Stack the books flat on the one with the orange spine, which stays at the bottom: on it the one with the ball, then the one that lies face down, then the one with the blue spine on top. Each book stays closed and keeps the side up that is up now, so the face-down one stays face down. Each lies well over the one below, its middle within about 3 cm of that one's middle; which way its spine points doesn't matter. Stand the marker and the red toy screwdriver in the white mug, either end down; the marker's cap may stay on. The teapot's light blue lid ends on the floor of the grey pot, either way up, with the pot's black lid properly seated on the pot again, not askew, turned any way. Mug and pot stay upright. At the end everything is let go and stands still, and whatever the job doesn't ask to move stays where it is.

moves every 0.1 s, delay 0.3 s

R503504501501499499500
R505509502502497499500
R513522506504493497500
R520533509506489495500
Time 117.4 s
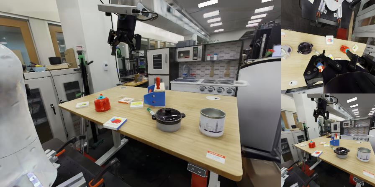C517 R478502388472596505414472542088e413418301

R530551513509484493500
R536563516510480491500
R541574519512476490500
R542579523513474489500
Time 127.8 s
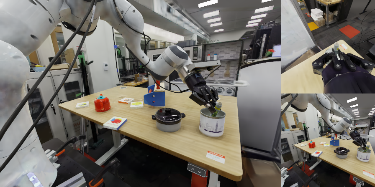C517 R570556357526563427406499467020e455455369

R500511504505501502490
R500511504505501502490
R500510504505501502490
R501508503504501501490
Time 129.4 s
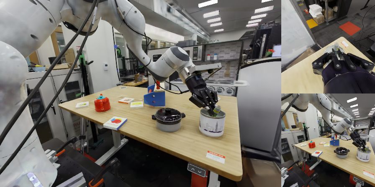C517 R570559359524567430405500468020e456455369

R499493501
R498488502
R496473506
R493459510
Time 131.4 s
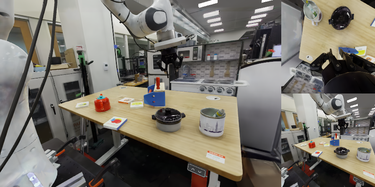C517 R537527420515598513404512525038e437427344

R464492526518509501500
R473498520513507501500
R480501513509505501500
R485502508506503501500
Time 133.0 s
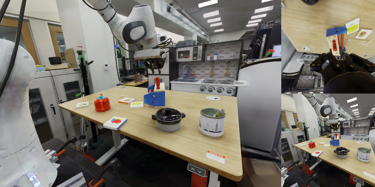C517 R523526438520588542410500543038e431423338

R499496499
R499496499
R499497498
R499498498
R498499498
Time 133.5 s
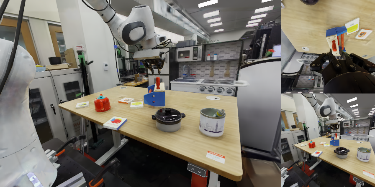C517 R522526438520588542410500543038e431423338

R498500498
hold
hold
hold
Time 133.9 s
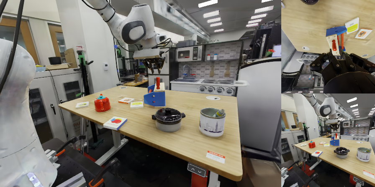C517 R522525438520588543410500543038e431423338

hold
hold
R501504504499500500514
R502507507499500500514
R504516515499499500513
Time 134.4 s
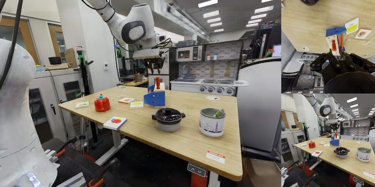C517 R522525438520588543410500543038e431422337

R507525523
R511533527
R517539530
R521537528
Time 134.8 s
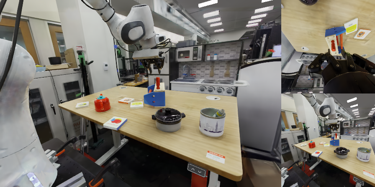C517 R521526438519588543409499542052e431423338

R522533525499501497500
R520526520499501497500
R518520516
R516514513
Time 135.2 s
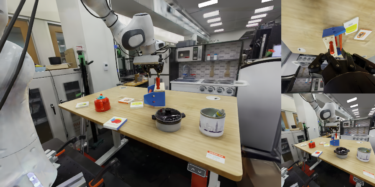C517 R521535444517589543409498541052e433426345

R514511512
R513509511
R512508510
R512509509
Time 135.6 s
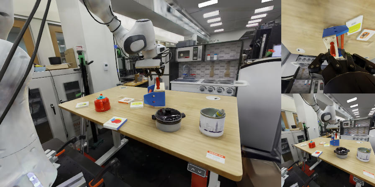C517 R522538446518589542409499541052e435428349

R511509509
R510509508
R508508507
R505505504
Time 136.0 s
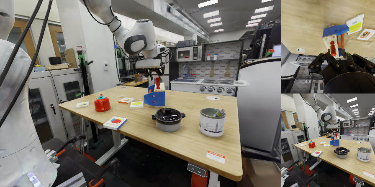C517 R523538447518589543409499541052e435429350

R502501502
R500497499
R498495498
R497496497
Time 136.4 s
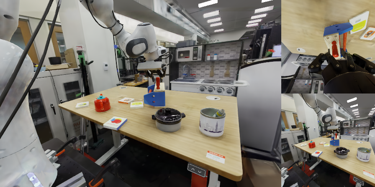C517 R526541449520589542409501542052e437431353

R496497497
R496497497
R496497497
R496497497
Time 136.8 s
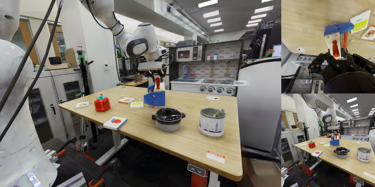C517 R526541449520588542409501542052e437431354

R496497497
R496498497
R496499497
R496500497
R497501498
R498501499
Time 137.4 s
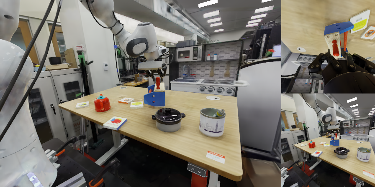C517 R526540449520588542409501542052e437431353

hold
hold
hold
hold
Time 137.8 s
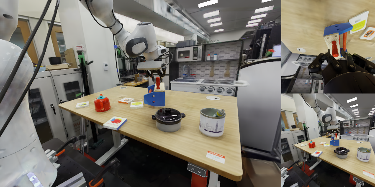C517 R525540448520588542409500542052e436430353

R501500501500500500460
R501500501500500500460
R501499501500500500460
R501499501500500500466
R501494501500500500477
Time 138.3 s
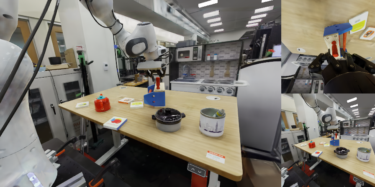C517 R525540448520588542409500542043e436430353

R501488501500500500477
R501474501500500500477
R501461501
R501451501
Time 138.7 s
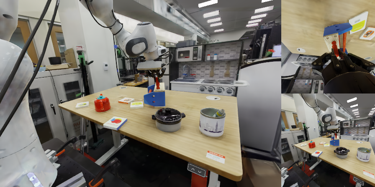C517 R525540448520588542409500542024e436430352

R500447500
R502454495
R505464491498502499490
R514481477495502499490
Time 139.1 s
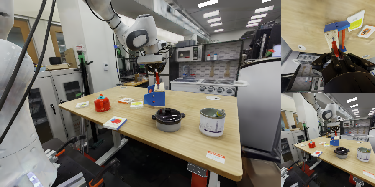C517 R525530448519588543409500541024e435428348

R521494465492502498490
R532504447489502498490
R539509434487502497490
R544511422485502497490
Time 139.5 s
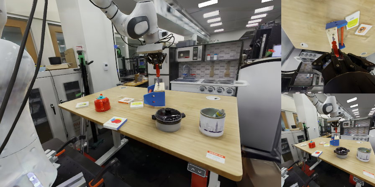C517 R527519444519589541409500540024e433424342

R545511416484501497490
R544510415484500497490
R544509415484499497490
R542508421485499497490
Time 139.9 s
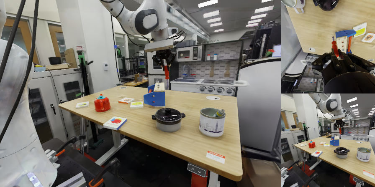C517 R538521426521593530409507542024e435424339

R540508425486499496490
R536509437487499496490
R532511447488499497490
R525513462490499497490
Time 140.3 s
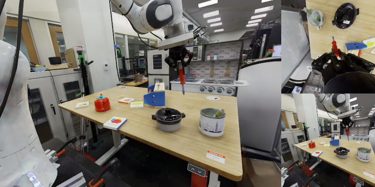C517 R553524398523596515410515541024e438424336

R522515471491499497490
R518515481493499497490
R516515487494499497490
R515513491495499497490
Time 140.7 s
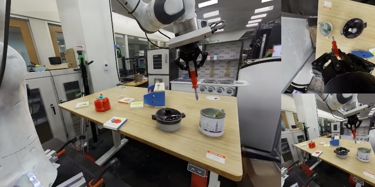C517 R559526384523597509410518539024e440424335

R514510494496499497490
R513508496496500497490
R513506497497500496490
R513505498497500496490
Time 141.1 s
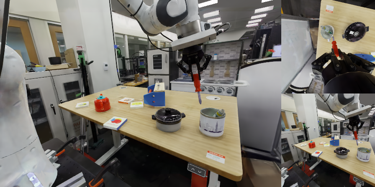C517 R559529381523597507409519538024e441425335

R513504498497500496490
R512505498497500497490
R511505498497500497490
R509503498497500498490
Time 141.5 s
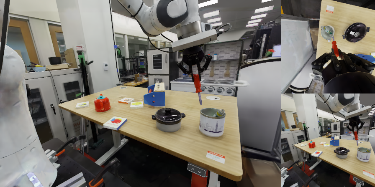C517 R560529381523597507410519538024e441425336

R507501499
R504498500
R502496501
R500497501
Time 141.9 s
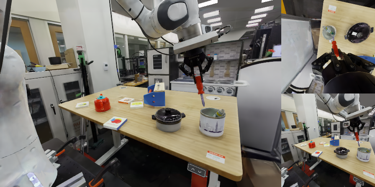C517 R562531380525597504410522537024e442426337

R498498500
R497500500
R497500500
R497500500
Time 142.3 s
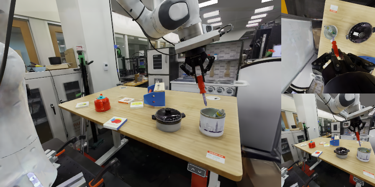C517 R563530380526596504410523537024e442426338

R497500500
R498499500
R498499501
hold
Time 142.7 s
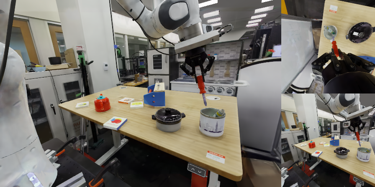C517 R563531380526597504410523537024e442426338

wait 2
R499504498
R499508496
R500521490
R501533484
R503544479
R505551477
R505551479
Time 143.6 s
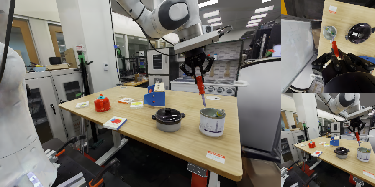C517 R562533379525597503410522538024e443427339

R505549482
R505540486
R504532490503499499490
R504523493503499499490
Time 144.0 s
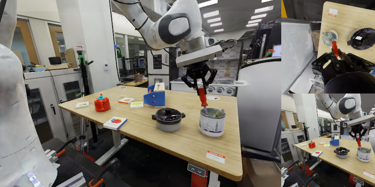C517 R563546372525597502410522538024e446429341

R503517495503499499490
R502513496502499499490
R502510497502499499490
R502509498502499498490
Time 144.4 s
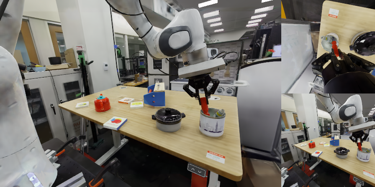C517 R564553370525597502410522538024e449431343

R502508498503499498490
R501508498503499499490
R501508497
R501507497
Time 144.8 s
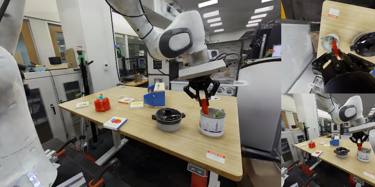C517 R564554369525597502410522538024e450432343

R501506497
R501505498
R500503500
hold
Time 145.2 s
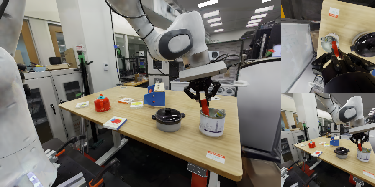C517 R564555369525597504410522538024e451432343

hold
hold
hold
hold
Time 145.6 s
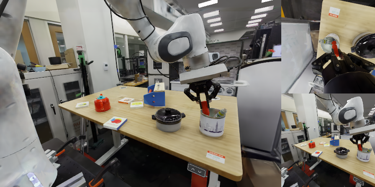C517 R564556369525597504410522538024e451432343

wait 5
R500498501500500500519
R500498501500500500519
R500498501500500500519
R500498501500500500511
R500492500
R499486500
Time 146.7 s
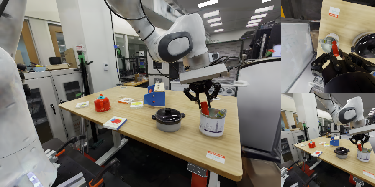C517 R564556369525597504410522538037e451432343

R496471500
R493457499
R482453501499501503500
R473455502499502504500
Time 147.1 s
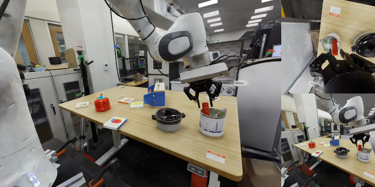C517 R565554369527596505410523538042e450431342

R456470508499504508500
R441485512499506511500
R426497517498508514500
R417502519498509516500
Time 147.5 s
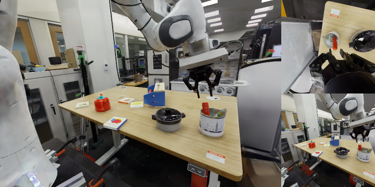C517 R562542371524597504410521538042e445427339

R422504517497508515500
R430504513498507513500
R447506506498506509500
R461509501498505506500
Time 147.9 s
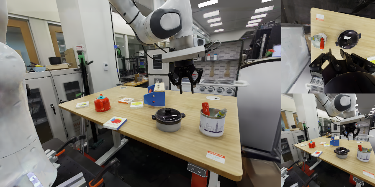C517 R542542379509600502411507544042e439424334

R474510497498503504500
R482510495498502503500
R488506495498502502500
R491504496
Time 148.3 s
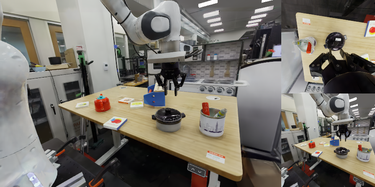C517 R530545382501600501412500547042e436423333

R493503497
R494502498
R494501498
R495501498
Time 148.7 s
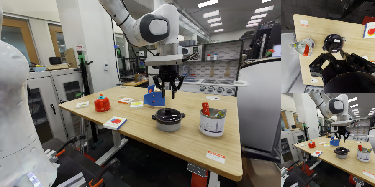C517 R528547382500600501412500547042e436423333

R495501498
R495501498
R495501498
R496500498
R498499497
R499498497
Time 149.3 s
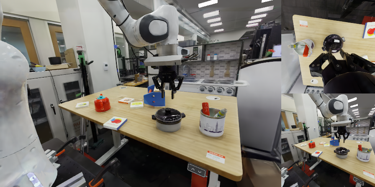C517 R527548382499600500413499549042e436423333

R500497497
R500497498
R499497499
R499498499
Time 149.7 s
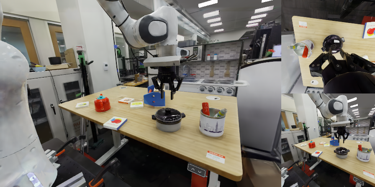C517 R527548381499600499413500549042e436423333

R499498499
hold
hold
hold
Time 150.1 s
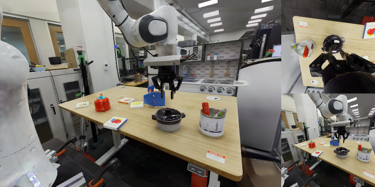C517 R527547381500600499413500549042e436422332

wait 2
R501507500500500499509
R501513501500500499510
R502526502500500499509
R503537503
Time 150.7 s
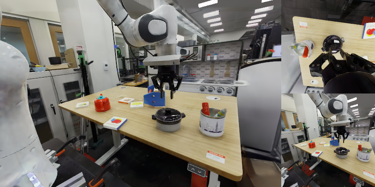C517 R527547381499600500413500549043e436422332

R505541504
R507542505
R509536505
R510530505
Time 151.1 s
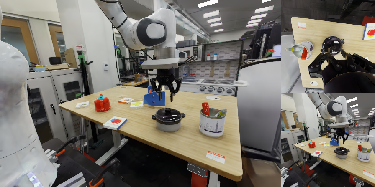C517 R525552380500600500413500549052e436423333

R510523505
R510517505
R510513506
R510511506
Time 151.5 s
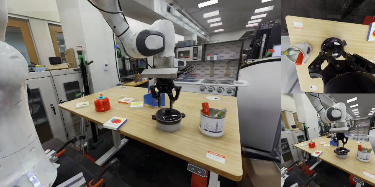C517 R525560380500600498413500550052e439425337

R509510506
R509510506
R509511506
R509510504
R508508503
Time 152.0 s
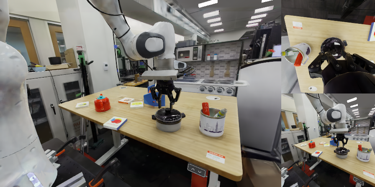C517 R525560380500600499413500549052e439425339

R506505502
R504501502
R501498501
R499497500
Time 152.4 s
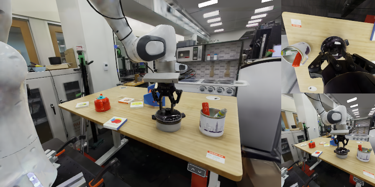C517 R527563381500600499413500549052e441427341

R498497500
R497497499
R497497499
R497497499
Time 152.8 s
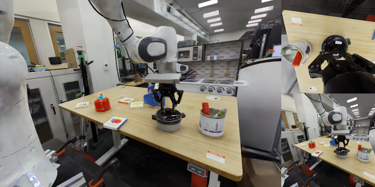C517 R528564382501600499413501549052e441427342

R497497499
R497497499
R497497500
R497497500501500501460
R497497500501500501460
R496497499501500501460
R497498499500500501466
R497494499500500500470
R498489499500500500470
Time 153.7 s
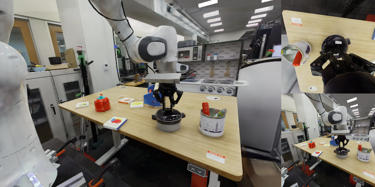C517 R528563382500600500413500549030e441427342

R497478501500500500470
R495468501
R488469508
R482474515
